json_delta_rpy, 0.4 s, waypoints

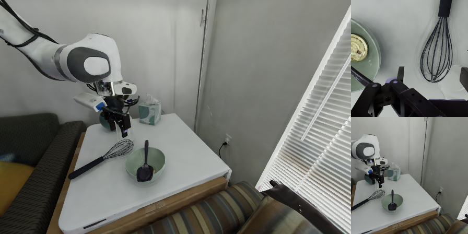R 664 125 128, -1 -2 -100, 5 100 -2, 77. Camera 403 -303 439, 77 46 -45, 53 -84 5

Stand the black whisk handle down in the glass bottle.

{"arm": {"position": {"x": -5.9, "y": 19.7, "z": -11.5}, "rotation": {"roll": 1.6, "pitch": -0.3, "yaw": -5.1}, "grip": 0.87}}
